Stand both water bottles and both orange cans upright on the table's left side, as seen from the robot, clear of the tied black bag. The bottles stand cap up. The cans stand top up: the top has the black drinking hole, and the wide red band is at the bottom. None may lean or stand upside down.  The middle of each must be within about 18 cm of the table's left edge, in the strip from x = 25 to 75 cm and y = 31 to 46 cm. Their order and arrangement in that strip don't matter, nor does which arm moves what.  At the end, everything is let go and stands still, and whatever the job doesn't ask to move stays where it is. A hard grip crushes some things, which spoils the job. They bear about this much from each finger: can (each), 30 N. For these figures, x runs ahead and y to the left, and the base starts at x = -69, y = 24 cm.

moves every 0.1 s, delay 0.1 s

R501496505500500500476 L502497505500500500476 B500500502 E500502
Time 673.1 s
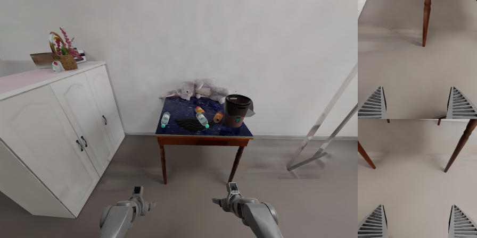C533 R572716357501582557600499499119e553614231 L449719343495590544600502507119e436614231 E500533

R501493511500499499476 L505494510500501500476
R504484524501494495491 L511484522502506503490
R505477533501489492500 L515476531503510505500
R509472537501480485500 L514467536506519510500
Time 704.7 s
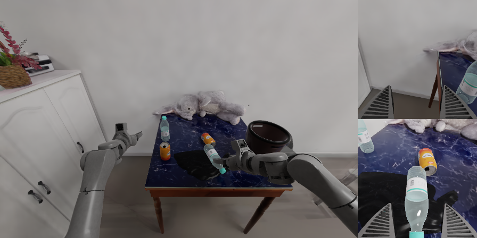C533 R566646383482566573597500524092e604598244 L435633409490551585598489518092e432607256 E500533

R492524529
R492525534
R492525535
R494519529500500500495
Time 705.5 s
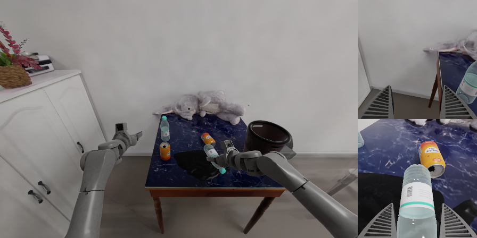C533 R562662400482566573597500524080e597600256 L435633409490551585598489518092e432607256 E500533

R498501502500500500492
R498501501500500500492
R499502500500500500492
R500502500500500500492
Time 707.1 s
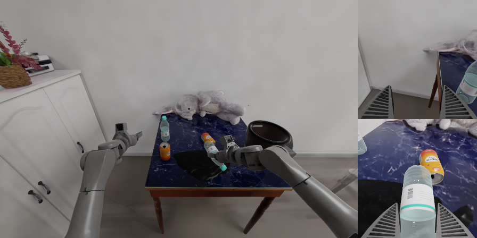C533 R561655400482566573597500524068e597600258 L435633409490551585598489518092e432607256 E500533

R502496502
R501497501
R501497501
R501498501
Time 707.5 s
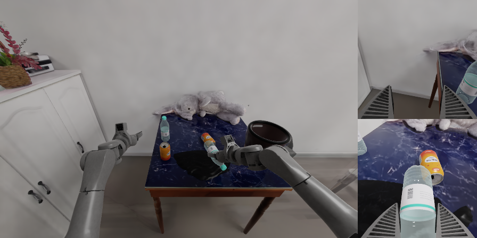C533 R561654400482566573597500524068e597599258 L435633409490551585598489518092e432607256 E500533

hold
hold
R497496504500499499500
R494493507500497498500
R485491512501490494500
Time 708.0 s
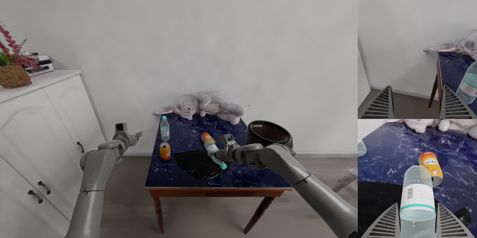C533 R560652401481566573597499526068e598598261 L435633409490551585598489518092e432607256 E500533

R481489517503485489500
R482484522506479484500
R481484523507475482500
R484482525509474480500
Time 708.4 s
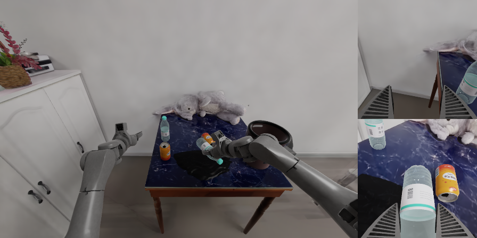C533 R547650407473567569582479553068e601591271 L435633409490551585598489518092e432607256 E500533

R484480526510473480500
R481481524511473480500
R480480525512474480500
R476483522511473480500
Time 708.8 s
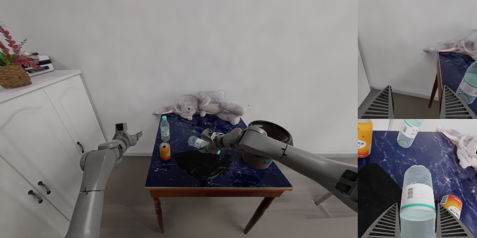C533 R534646413467568565545451574068e606581282 L435633409490551585598489518092e432607256 E500533

R474483523512473479500
R471483522512474479500
R468485519512474478500
R467487518512474477500
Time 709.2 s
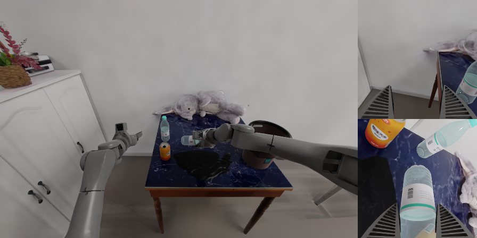C533 R520643418465570562496432574068e603573292 L435633409490551585598489518092e432607256 E500533

R466488517512475476500
R465489516512475475500
R464490515512475474500
R465491514512475473500
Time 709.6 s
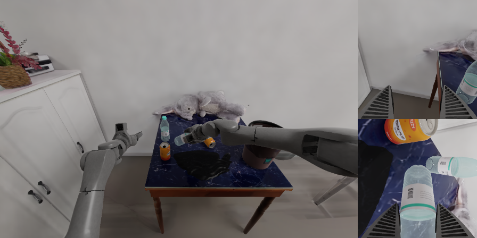C533 R506643421469573561447433552068e595567302 L435633409490551585598489518092e432607256 E500533

R466492512512476472500e468485522
R468494510511477471500e465485520
R469499507509477470500
R468498508509477470500
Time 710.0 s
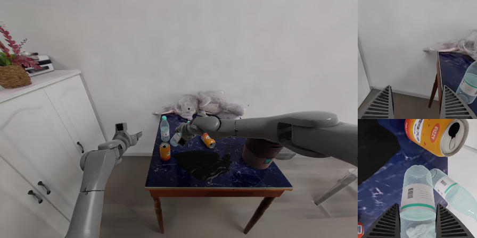C533 R494646422479575563411459520069e581560310 L435633409490551585598489518092e432607256 E500533

R468498509508478470500
R471503506506481474500
R474505505505484477500
R484513502503490486500
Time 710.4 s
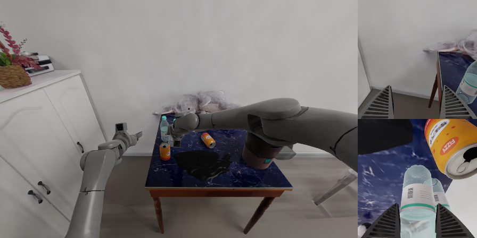C533 R487651424491576565400494492069e565556315 L435633409490551585598489518092e432607256 E500533

R490517500502495494500
R499519499
R500516498
R501510498
